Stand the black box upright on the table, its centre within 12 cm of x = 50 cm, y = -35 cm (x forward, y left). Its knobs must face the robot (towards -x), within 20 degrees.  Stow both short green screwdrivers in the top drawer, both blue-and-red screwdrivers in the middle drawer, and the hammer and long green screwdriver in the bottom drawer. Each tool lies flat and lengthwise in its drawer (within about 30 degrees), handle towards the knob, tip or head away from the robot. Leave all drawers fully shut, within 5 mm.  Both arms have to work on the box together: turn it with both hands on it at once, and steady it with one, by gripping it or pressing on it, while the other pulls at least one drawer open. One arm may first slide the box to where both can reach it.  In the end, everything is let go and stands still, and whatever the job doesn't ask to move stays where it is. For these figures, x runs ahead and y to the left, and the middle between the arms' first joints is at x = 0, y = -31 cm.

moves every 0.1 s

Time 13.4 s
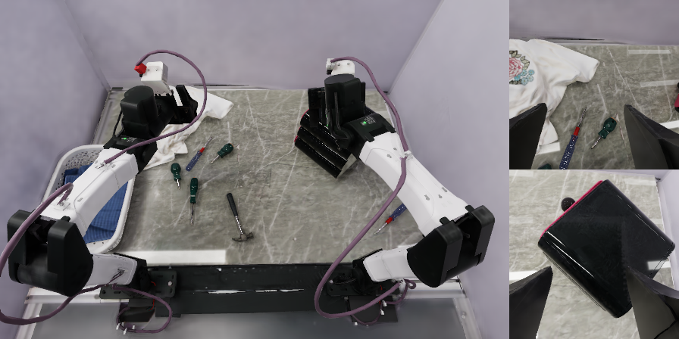C561 R558648379515545588597477495083 L452651386518524596597482486083

R513502491498504501486 L507505501496503502485
R525504483495508503486 L513509503492507503485
R534505476494511503489 L517511504489509505489
R540506471494513505485 L522512505488511506491
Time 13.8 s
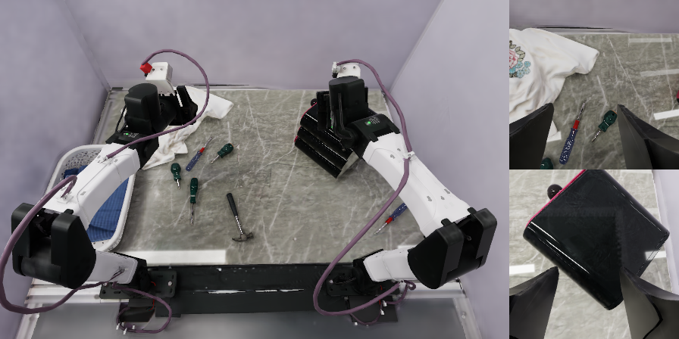C561 R564651376520550584597476491067 L453655387520532593597483485068

R540508469496514506485 L523514503488512507492
R539512469495514507489 L525518501488514507494
R527510477497511505500 L520514500491511505500
R526512479497510506492 L520515500492512506500
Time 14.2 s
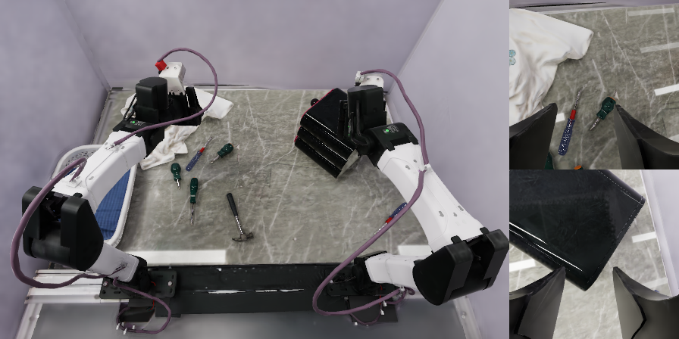C561 R574655368528555578596479480054 L457662388526545586597485479061

R527514478497510506492 L520513500492512506500
R534517474496513507494 L524514502491514507500
R537517472496514507500 L525517502490514508500
R534518472497514508500 L524520501489514508500
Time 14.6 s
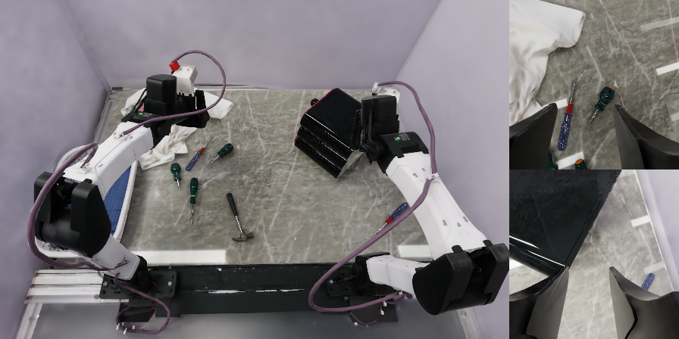C561 R585661362535561571594482470047 L462668389531555578595488471061

R533521472496513508500 L523522499489515509500
R522514480498509506500 L518513499493512506500
R521514481498509506500 L518513499493512507500
R522515481499509507500 L519514499493512507500
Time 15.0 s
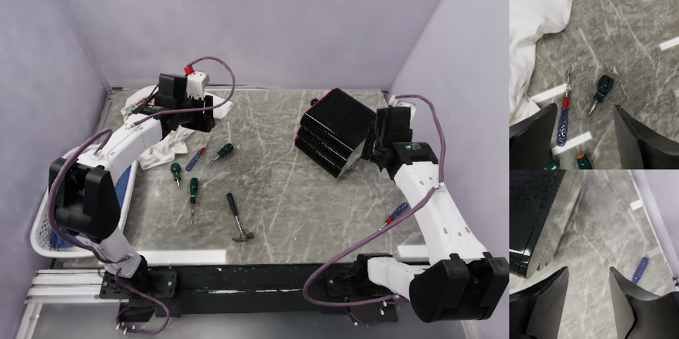C561 R593667355539566564591485461047 L465675389533565569593491464061

R529520477498512508500 L522516501492514508500
R523514482499510506500 L519513499494511506500
R520514484500509506500 L517516497492512507500
R520516484500509506500 L517515497492512508500
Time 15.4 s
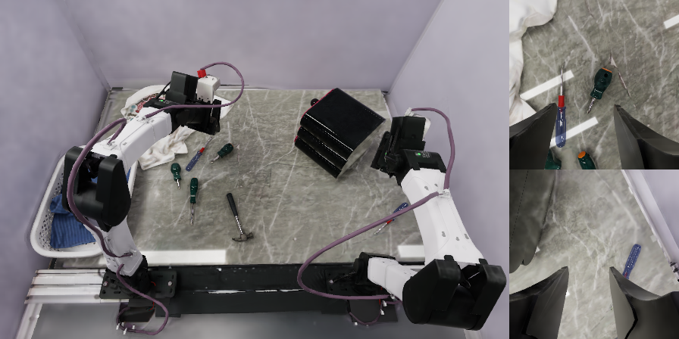C561 R601673349542571557587487452047 L469681390534572560590494457061

R526522479499511507500 L520516501492514509500
R522513486501509505500 L517513499494511506500
R520513489502508505500 L516518496492512507500
R520514491503508505500 L516518495491512508500
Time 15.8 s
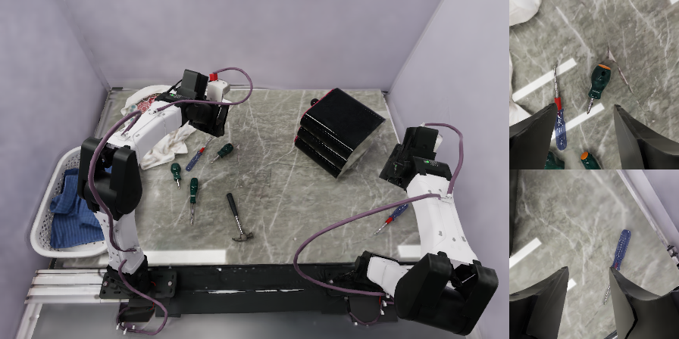C561 R609681343543576549582490443047 L472687391533579551587496450061

R526520487502510506500 L519519500491514509500
R530524484501512506500 L520524498491515510500
R527525488502510506500 L518527494490514511500
R523525492502508505500 L514524493490513511500
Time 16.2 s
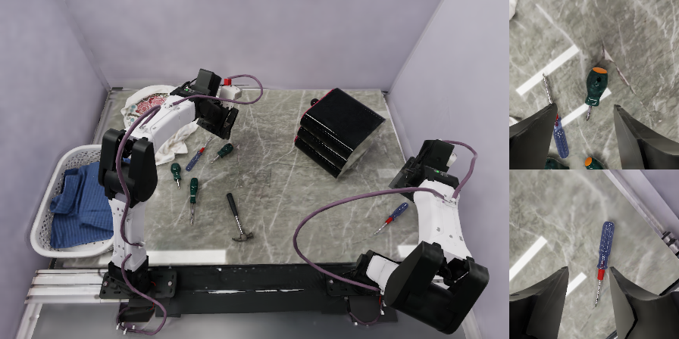C561 R617689336544580540573494432047 L477695392532586541581498441061

R519521496502506504500 L511517494492511509500
R515517500502505503500 L508512495494510508500
R512513503503504501500 L505510494495508508500
R510512503503504501500 L505508495496508507500
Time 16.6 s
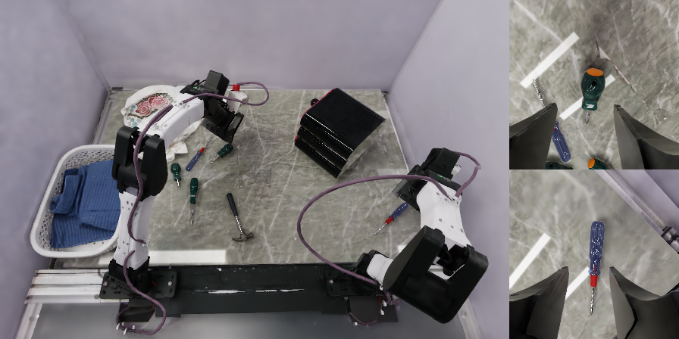C561 R620695334542583537570497428047 L479699392529590533577498436061

R508511502502503501500 L506507496497507506500
R509509502503503501500 L506507495497506506500
R508507502503503500500 L505505496498505505500
R507507502502503500500 L505504497498505505500
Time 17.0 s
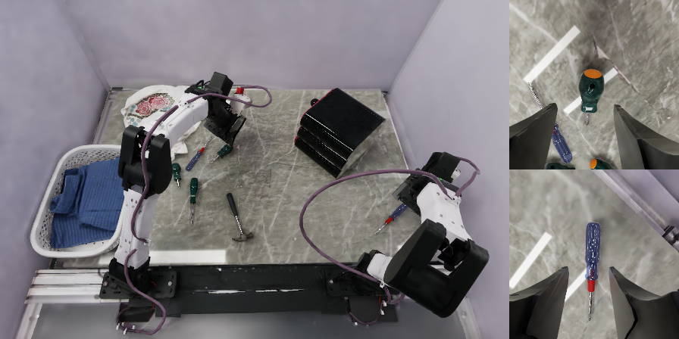C561 R622699333542584535568497426047 L479702392527592529574499433061

R507507502502503500500 L505504497498505505500
R507507502502504501500 L505504498498505504500
R507505502502504500500 L505503496499505504500
R505502503503503500500 L504502496499504503500
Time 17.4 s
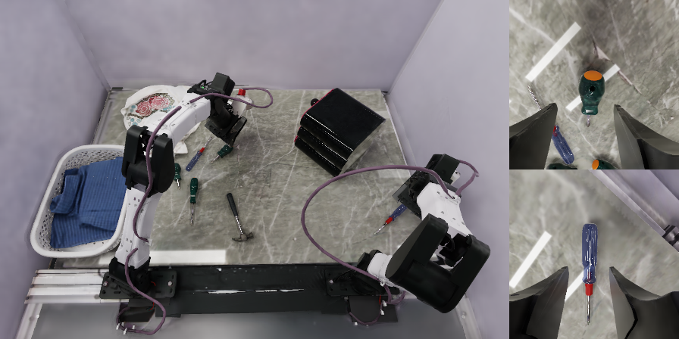C561 R623701332541585534566497425047 L479704392526593528573500432061

R504500504503502499500 L504500496499503503500
R504499503503502500500 L504499496500503502500
R504499503503502500500 L504499497500503502500
R503499503503502500500 L505499497500503502500
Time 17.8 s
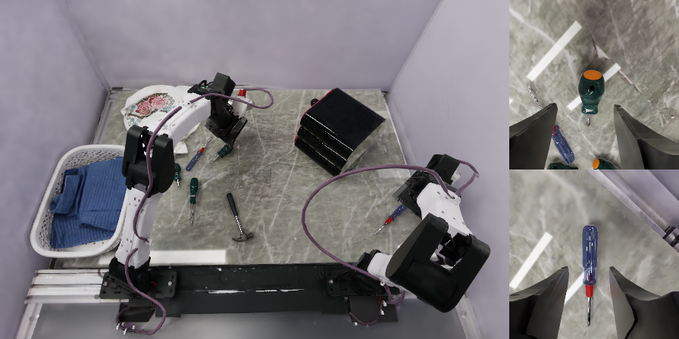C561 R623701333542584534566498425047 L480704391525593527572501431061

R503499503 L505499497500503502500
R502500502 L503499498
hold
L498501500
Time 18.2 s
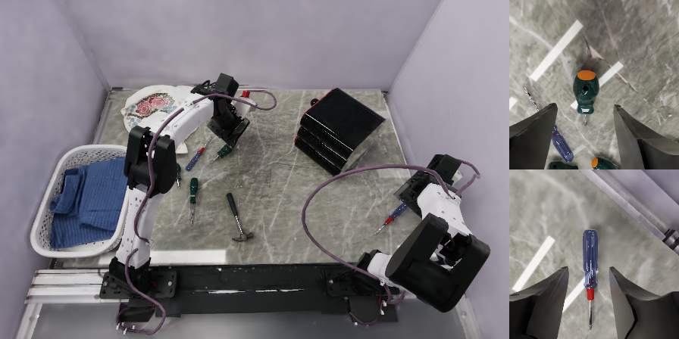C561 R624701333543583536565499424047 L481703391525593526570502429061

L498501501
L499501502
L499500502
hold
hold
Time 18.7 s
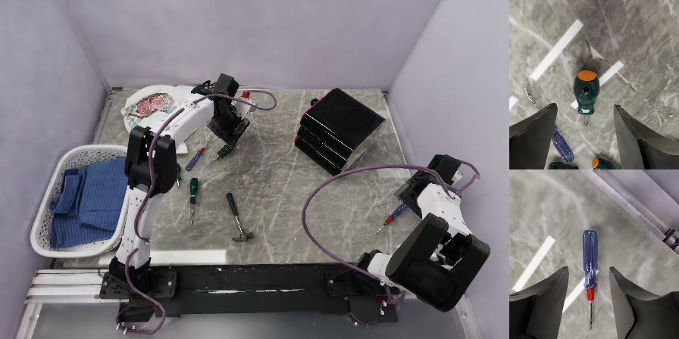C561 R624701333543583535565499424047 L481704391524593526570502429061

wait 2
R497515498 L500514500500503499500
R494529496499502500500 L500528500500507499500
R493533496 L500534499500508499500
R496527500 L500536498499506500500
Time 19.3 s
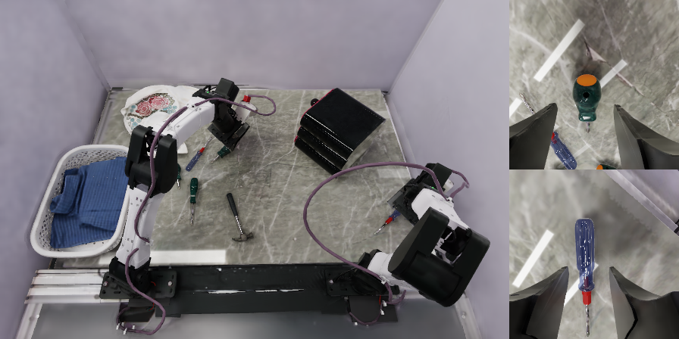C561 R622709330540586532564499423047 L481707391524594526568503426061

R503515507503501496500 L502531500500504499500
R506507510504500495500 L503522501500502498500
R505505508503500496500 L502517501500502497500
R505501507502500496500 L502512500
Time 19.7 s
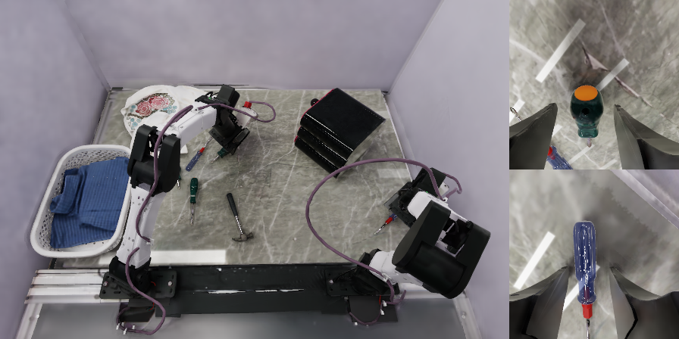C561 R622715331541585533563500423047 L481714391524594525566503425061

R504499506502500497500 L502511499
R503499504501500497500 L502510497
R502500502 L502511496
R501500502500500498460 L501510496
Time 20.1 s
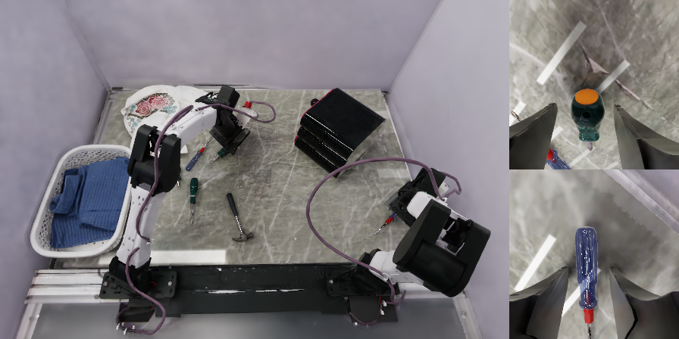C561 R622715332542584535563500423047 L481714392525593526565504424061

R501498501500500498460 L501510495
R501498501499500498465 L501510495
R500497501499500498482 L501510495
R500495501499500498482 L501508496
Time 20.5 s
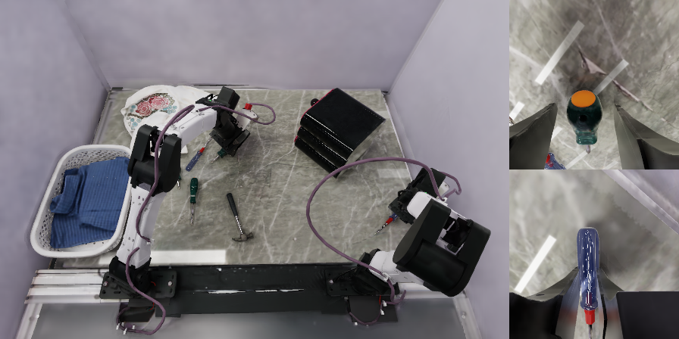C561 R622715332542584535563500423019 L481716390526594524565502424061

R501494501499500498482 L501504499
R501484501 L500501500500500499460
R501475500 L500499500500499500460
R501461500 L499498500500499500460
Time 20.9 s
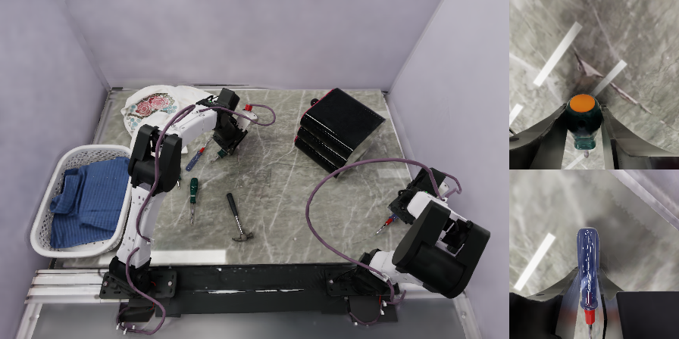C561 R622713331541585534563500423019 L482717390527593524564501423034

R503447503 L499498500500499500467
R503444504 L499497500500499500467
R497464500499508499490 L499496500500499500467
R490487494497517500490 L499494500
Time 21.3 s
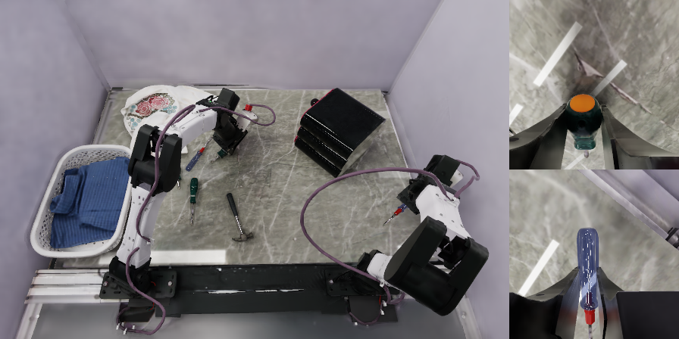C561 R623701334544582536561501421019 L482717390527593524564501423034

R485500491496524501490 L499485500
R486500491497528500490 L499475500
R491498491498529499490 L499461500
R494495492498529498490 L499446502
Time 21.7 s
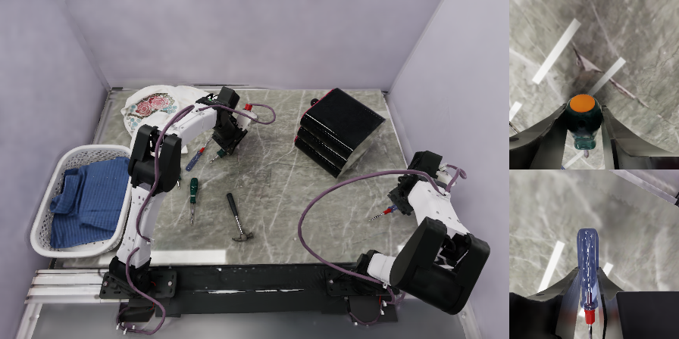C561 R617703332548585524544500410019 L482714390526594523564500423034

R497492494499526497490 L500440503
R497489496499527496490 L505456489502508500490
R496490495499529496490 L510475474500516500490
R494490494498531496490 L514486461500523501490
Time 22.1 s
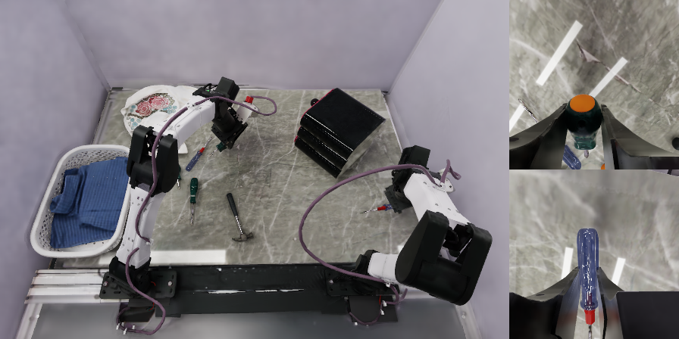C561 R615703332551585512521500402019 L482708389527594521560500420034

R493491492498532496490 L520484458501528500490
R493490491498533496490 L528477460504531498490
R492490489497533495490 L532471464506532496490
R492490489497533495490 L530471465506532495490
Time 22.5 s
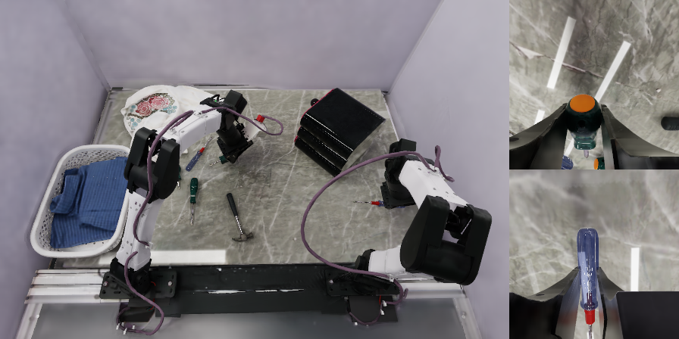C561 R611703332552585496493500400019 L487709376530595510537498407034

R491490488496533495490 L528474466505532496490
R491490487496532495490 L527476465505532496490
R491490486496532495490 L527478463504532496490
R495500486495523495490 L525479459503532497490
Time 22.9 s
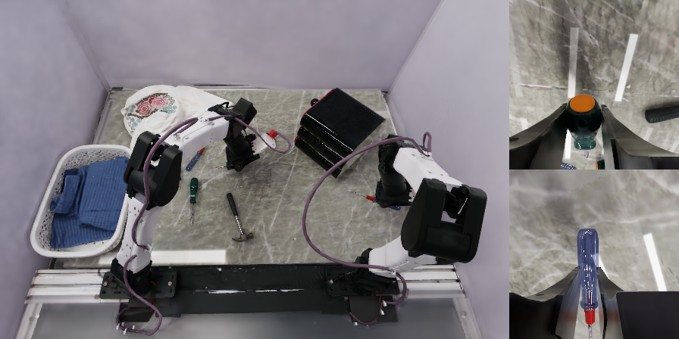C561 R608703332549585483467500406019 L494709369533594503513499401034

R498510486495515496490 L524478458503532497490
R500520487495507496490 L523478458502532497490
R501526488495503497490 L522479456501532497490
R501524490496500497490 L522480456501532497490
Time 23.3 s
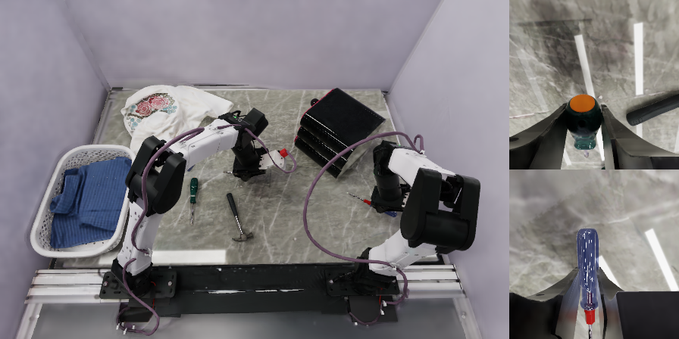C561 R607710330547584474454499411019 L502708357534594493480500402034

R502518495497499497490 L521481455501531498490
R502509498498499497490 L520481454501532498490
R502504498498499497490 L520480455500531498490
R502502495497499497490 L519480454500532498490
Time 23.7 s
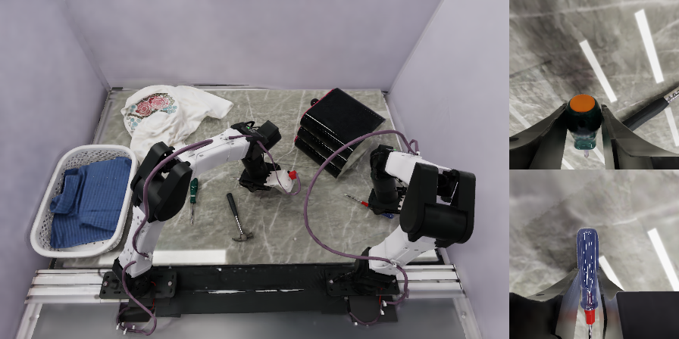C561 R607714331548585476454501411019 L509708347531594484453500412034

R501501492496498497490 L518480455500531498490
R501499491495498497525 L518480455500531498490
R501497491495498498525 L518480455500531498490
R501494491495498498523 L518480455500531498490
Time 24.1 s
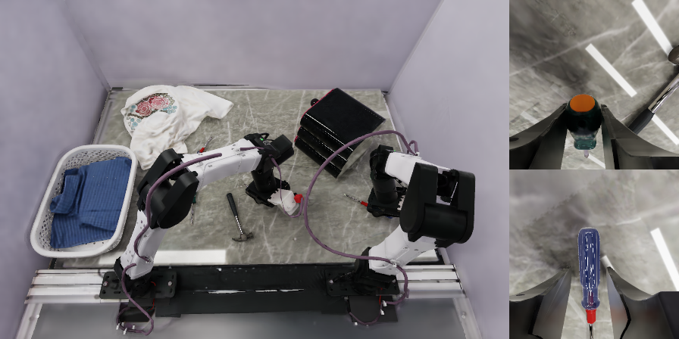C561 R607715331548585477454502411042 L515708335525594475430500429034

R500492490494498498500 L519479456499531498490
R500481489494498498500 L520479457499531498490
R500469489494498498500 L520481458499531498490
R500454489494498498500 L517487457498531500490
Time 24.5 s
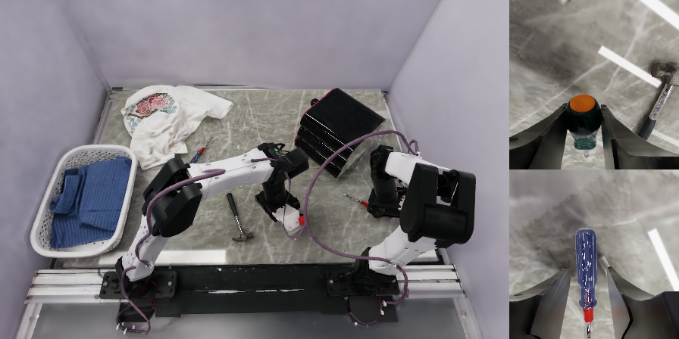C561 R607713331548584476454501411043 L522704324521593471413504451034

R500442493495498498500 L514493456498530502490
R500450491495498498500 L508495466497523503490
R499466486493499498500 L502504476497515502490
R498482481491499499500 L498513487498508502490
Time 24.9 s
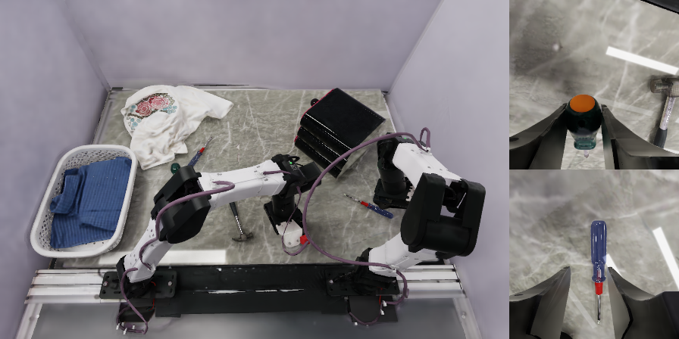C561 R608702332548585478454503411043 L526705316514593467404504471034

R498488483492499499500 L496522492498504502490
R499488487494498498500 L496531492498503502490
R500488490495498498500 L497529493498502502490
R500488490495498498500 L499522494
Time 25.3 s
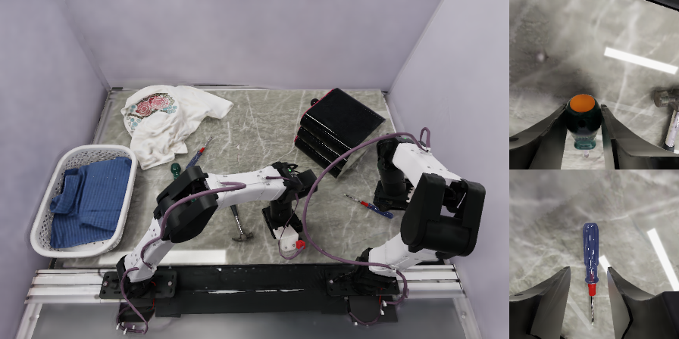C561 R607702331548584475454500411043 L525714315512593466404502472034

R500488491496498498500 L501512495
R501490493497498498500 L501506495
R501493495497499498500 L499504494
R502497496 L497504493
